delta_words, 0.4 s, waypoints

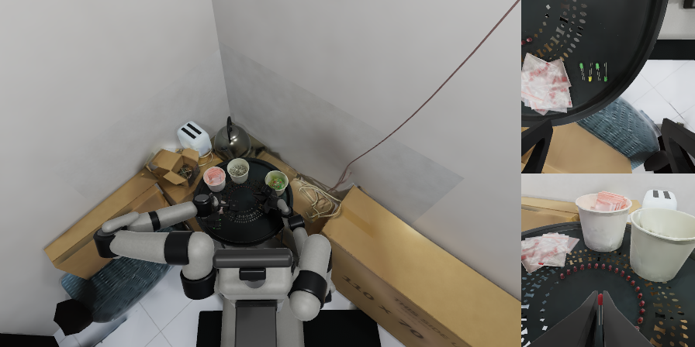R -57 1228 611, -85 23 46, 47 -2 88, 4. L -218 1141 474, -1 100 0, 1 0 -100, 89. Camera 1305, -2 86 51, 100 2 0

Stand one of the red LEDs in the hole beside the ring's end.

R right 3 down 32 near 11 cw 1 tipleft 2 close 2
